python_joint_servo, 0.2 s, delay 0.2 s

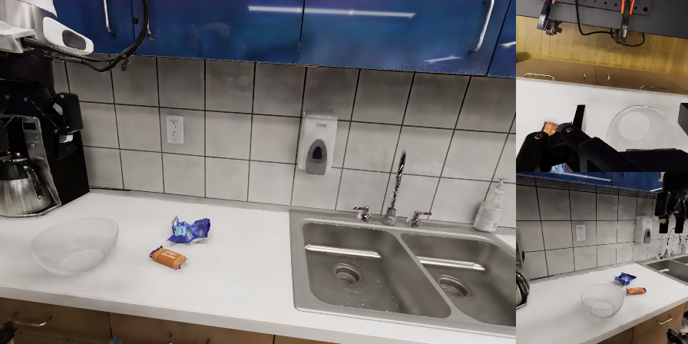R joints 6 -44 -1 -155 3 107 -5, 292 41 376, -8 4 -100, -14 99 5, 87. Camera -72 -358 499, 95 7 -31, 9 -99 6
arm.servo_j([0.108, -0.770, -0.011, -2.711, 0.050, 1.866, -0.094])
arm.gripper.move(0.087)

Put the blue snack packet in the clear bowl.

arm.servo_j([-0.003, -0.361, -0.006, -2.625, 0.059, 2.207, 0.150])
